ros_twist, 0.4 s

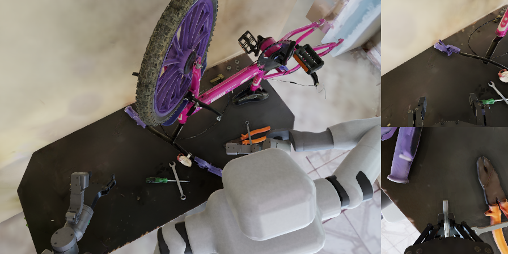R 207 -98 37, 10 26 -96, 93 -36 0, 8. L 258 436 287, 75 -31 -59, -38 -93 0, 72. Camera 36 151 1221, 31 -5 -95, -28 -96 -3

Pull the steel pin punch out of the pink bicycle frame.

right_twist: {linear: {x: -0.004, y: 0.003, z: -0.051}, angular: {x: 0.01, y: 0.01, z: -0.01}}
right_gripper: {position: 0.000}
left_twist: {linear: {x: 0.000, y: 0.000, z: 0.000}, angular: {x: 0.00, y: 0.00, z: 0.00}}
left_gripper: {position: 0.072}
